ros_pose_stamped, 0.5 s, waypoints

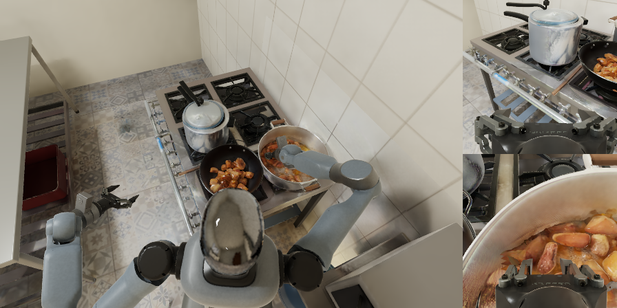R 665 -179 67, 55 21 -81, 38 -93 1, 43. L 303 459 239, 76 -30 -58, -37 -93 -1, 103. Camera -139 0 1210, 57 2 -82, 7 -100 2
right_pose: {position: {x: 0.6651, y: -0.1793, z: 0.0674}, orientation: {x: -0.934, y: -0.184, z: -0.303, w: 0.055}}
right_gripper: {position: 0.0435}
left_pose: {position: {x: 0.3025, y: 0.4588, z: 0.2385}, orientation: {x: 0.871, y: -0.170, z: 0.452, w: 0.085}}
left_gripper: {position: 0.1032}

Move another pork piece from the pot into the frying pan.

right_pose: {position: {x: 0.6681, y: -0.1759, z: 0.0634}, orientation: {x: -0.934, y: -0.181, z: -0.304, w: 0.058}}
right_gripper: {position: 0.0294}
